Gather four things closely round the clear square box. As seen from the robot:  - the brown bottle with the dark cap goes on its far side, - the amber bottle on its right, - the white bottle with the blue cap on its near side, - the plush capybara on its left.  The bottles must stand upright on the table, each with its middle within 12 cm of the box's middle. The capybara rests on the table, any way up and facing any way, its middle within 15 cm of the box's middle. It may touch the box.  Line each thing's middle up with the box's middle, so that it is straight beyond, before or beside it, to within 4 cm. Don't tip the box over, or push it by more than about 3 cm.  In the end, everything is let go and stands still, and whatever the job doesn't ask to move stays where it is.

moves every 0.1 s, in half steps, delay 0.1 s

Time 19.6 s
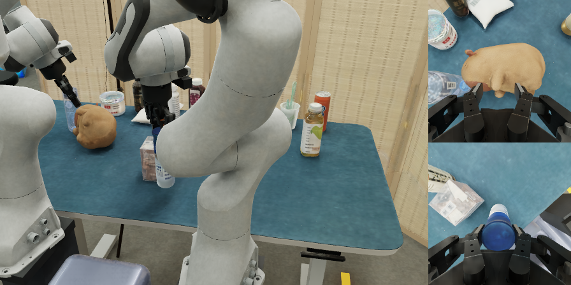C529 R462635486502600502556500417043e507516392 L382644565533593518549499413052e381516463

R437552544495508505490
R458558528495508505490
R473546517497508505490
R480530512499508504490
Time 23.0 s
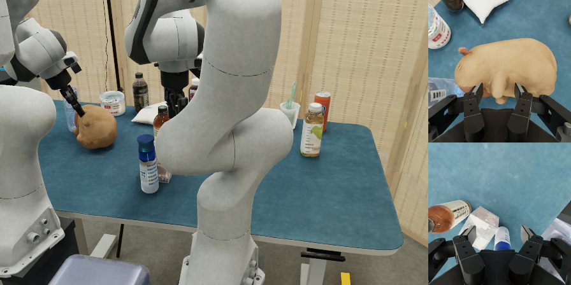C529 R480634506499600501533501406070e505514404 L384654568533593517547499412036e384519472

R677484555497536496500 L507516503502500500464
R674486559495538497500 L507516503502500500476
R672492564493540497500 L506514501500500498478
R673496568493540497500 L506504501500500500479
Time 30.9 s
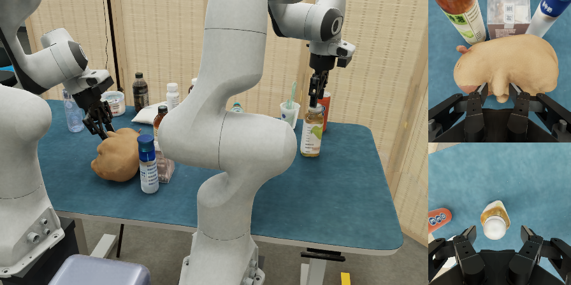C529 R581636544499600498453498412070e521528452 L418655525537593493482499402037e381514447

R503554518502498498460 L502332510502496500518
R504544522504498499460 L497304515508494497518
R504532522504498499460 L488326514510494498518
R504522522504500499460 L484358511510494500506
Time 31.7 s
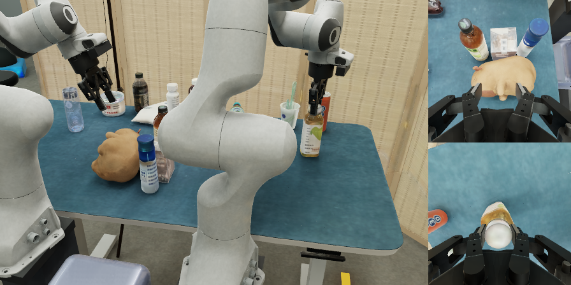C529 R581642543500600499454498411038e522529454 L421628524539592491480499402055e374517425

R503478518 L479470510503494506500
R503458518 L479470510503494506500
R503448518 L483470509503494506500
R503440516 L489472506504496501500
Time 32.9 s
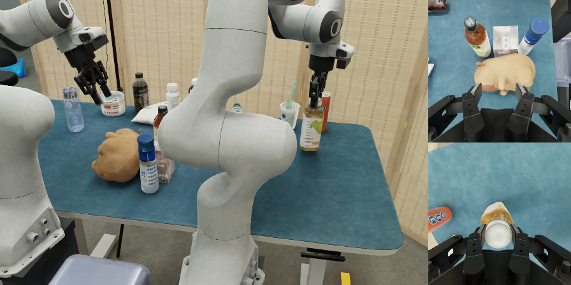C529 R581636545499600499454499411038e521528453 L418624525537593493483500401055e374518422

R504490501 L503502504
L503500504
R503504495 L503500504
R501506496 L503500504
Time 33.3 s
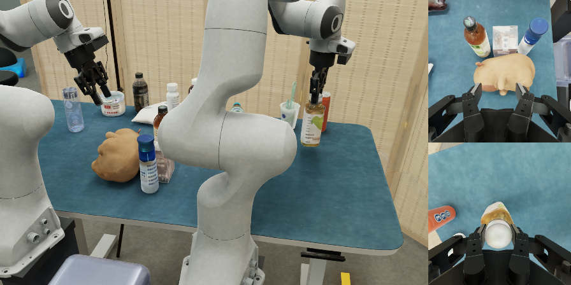C529 R582634546499600500454500411038e521528452 L418624525537593493483500401055e374518422

R500506498 L503500504
R498506500
R498506500
R498506500
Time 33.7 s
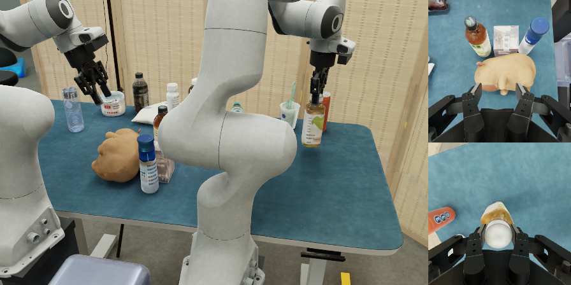C529 R582634546500600499454499411038e521528452 L418624525537593494483500401055e374518422

R498506500
R500504500
hold
hold
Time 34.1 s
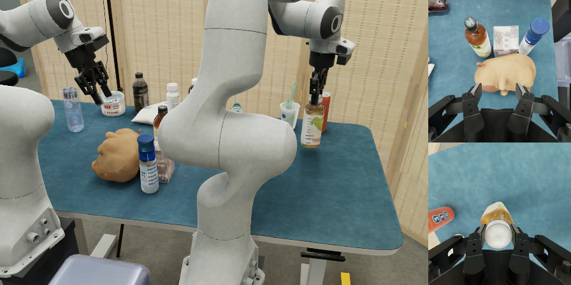C529 R581634545499600499454499411038e521528452 L419624525537593494483500401055e374518422

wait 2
R489500498
R479500494
R444500482
R413496469
R369490453
R338484439
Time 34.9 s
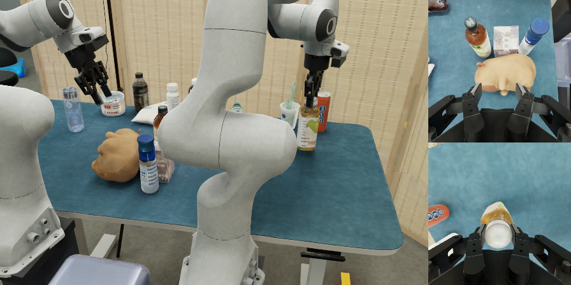C529 R576636544500600498453498412038e519526450 L419624525537593494483500401055e374518422

R317480426
R312480419
R316482416
R322484415
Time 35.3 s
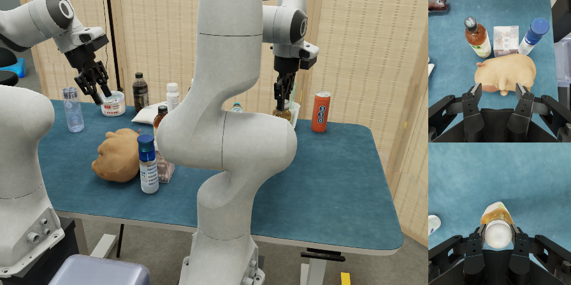C529 R550636537500600497453497412038e513520439 L419624525537593494483500401055e374518422

R328486418
R330488420
R331488423
R331488423
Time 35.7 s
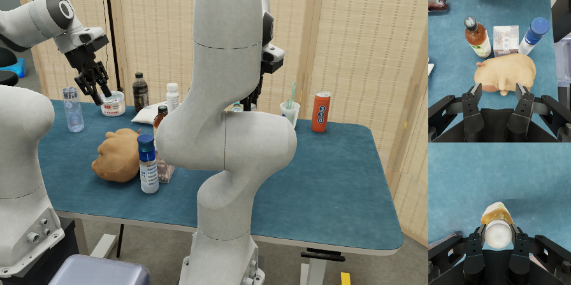C529 R524635526500600497453497412038e507515425 L419624525537593494483500401055e374517422

R332488425
R332488427506500501490
R345496433507500503490
R358504439505500503490
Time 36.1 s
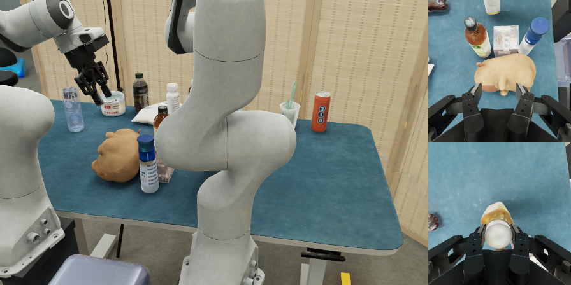C529 R495634515502600498454499411038e503514414 L419624525537593494483500401055e374517422

R392520453505502505490
R420532464503502508490
R451536477503504508490
R473538487501504508490
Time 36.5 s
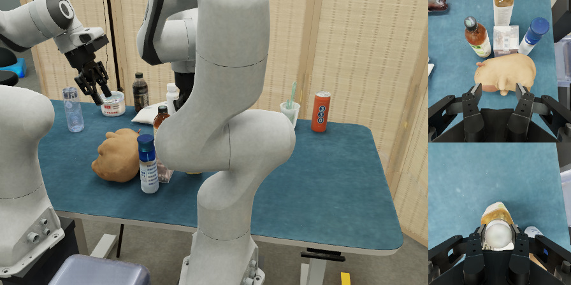C529 R482638510503600499455501411038e502514411 L419624525537593494483500401055e374517422

R483534495501504508490
R484530499499502508490
R484522501499502508490
R484514503499502506490
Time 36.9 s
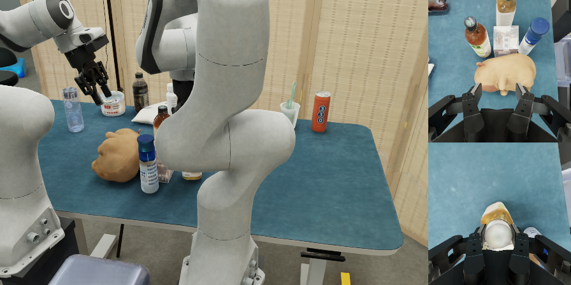C529 R482642508503600500455501411038e501514412 L419624525537593494483500401055e374517422

R484508503499502506490
R484506503499502506490
R484506503499502506490
R484506503499502506490
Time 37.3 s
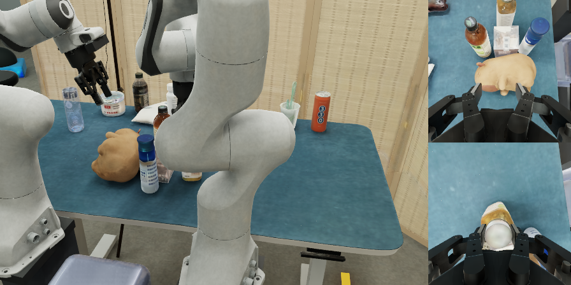C529 R482642508503600500455501411038e501514412 L419624525537593494483500401055e374517422

R486506503499502506490
R488506502
R492506501
R496506501
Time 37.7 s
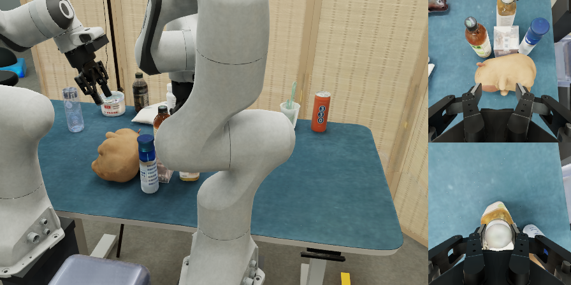C529 R480642508501600500453500412038e501514413 L419624525537593494483500401055e374517422

R498506500
R500506500
R500506500
R500504498
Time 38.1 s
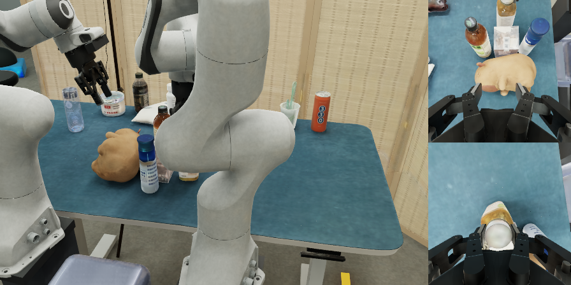C529 R480642509500600500453500412038e501514413 L419624525537593494483500401055e374517422

R500504498
R500504498
R500504498
R499504496
R499504496
R499504496500500500532
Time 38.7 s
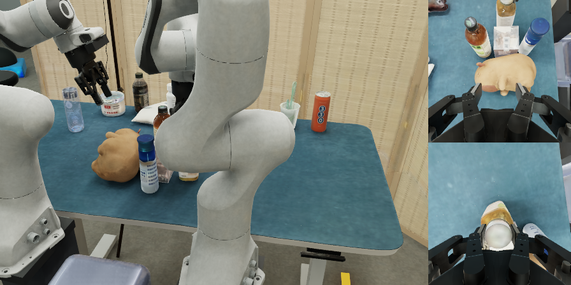C529 R480642509500600500454500411038e501514413 L419624525537593494483500401055e374517422

R499502496500500500532
R501494496500500500532
R502484498500500500523
R504450501502500500511
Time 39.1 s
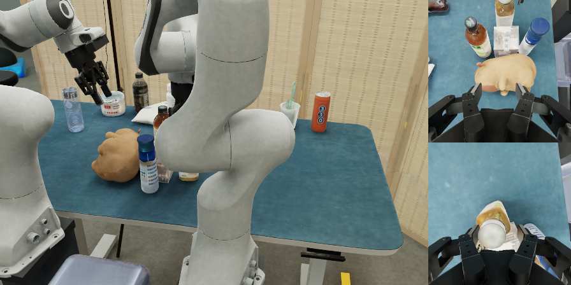C529 R479643508499600499454499411065e501514414 L419624525537593494483500401055e374517422

R507420503
R508394501
R511376496
R513388492
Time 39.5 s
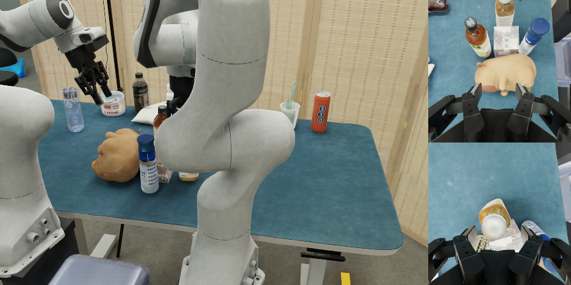C529 R478638510499600498454498411070e502514412 L419624525537593494483500401055e374517422

R516406487
R518436487
R517458485
R518470487
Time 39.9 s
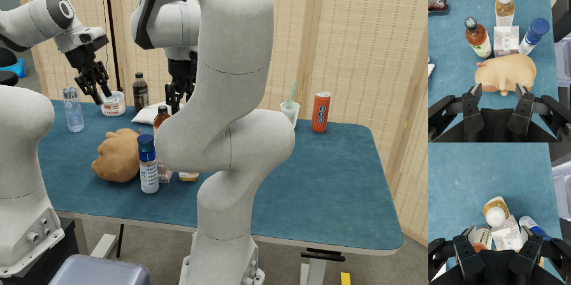C529 R478628510499600500454499411070e503514405 L419624525537593494483500401055e374517422

R518474487
R516474487
R516474489
R516474489
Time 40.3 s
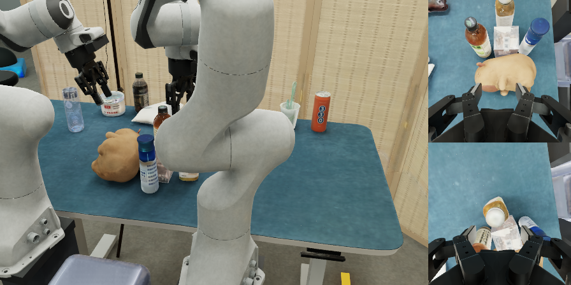C529 R478627509499600499454498411070e503514404 L419624525537593494483500401055e374517422

R513478494
R509486496
R508496497
R506504499
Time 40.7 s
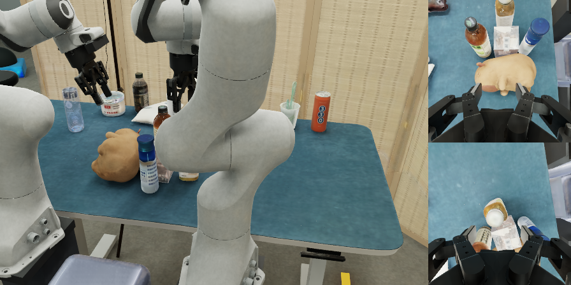C529 R479623509499600500454499411070e503514401 L419624525537593494483500401055e374517422

R506510499
R504510499
R502508500
R500506502
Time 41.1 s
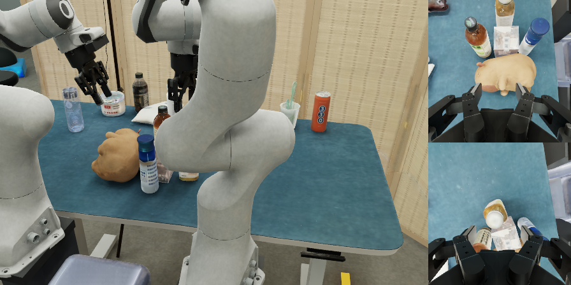C529 R480624508499600499453499412070e503514401 L419624525537593494483500401055e374517422

R499504504
R499502506
R499502506
R499502506
R499502506
R501502504
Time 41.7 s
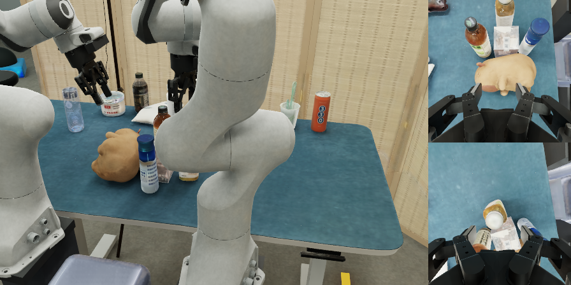C529 R480624508499600500454499411070e503514401 L419624525537593494483500401055e374517422

R501502504
hold
hold
hold
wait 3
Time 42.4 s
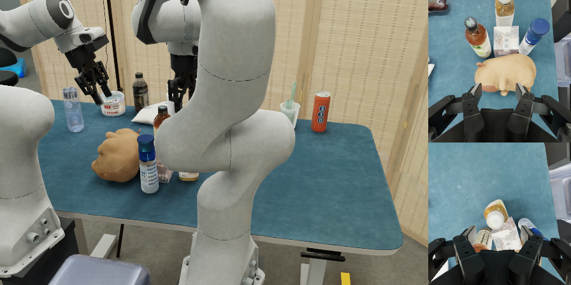C529 R480624508500600500454500411070e503514401 L419624525537593494483500401055e374517422

hold
hold
hold
hold
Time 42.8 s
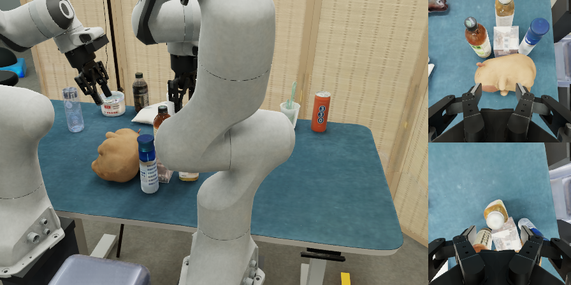C529 R480625508500600500454500411070e503514401 L419624525537593494483500401055e374517422

hold
hold
hold
hold
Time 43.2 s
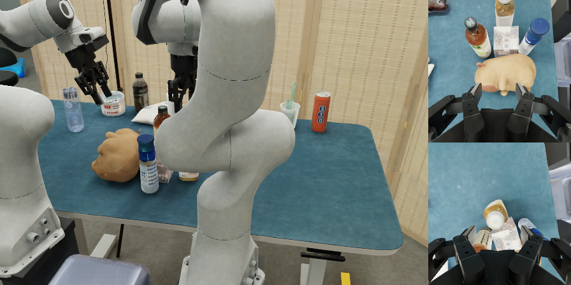C529 R480625508500600500454500411070e503514401 L419624525537593494483500401055e374517422

hold
hold
hold
hold
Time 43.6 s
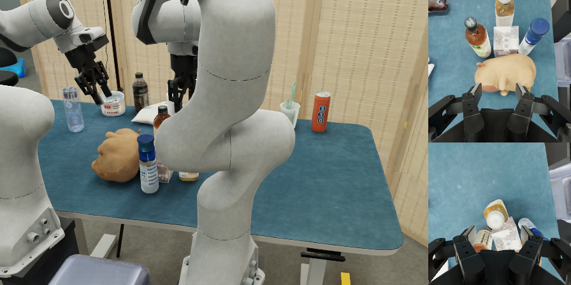C529 R480624509499600500454500411070e503514401 L419624525537593494483500401055e374517422

done
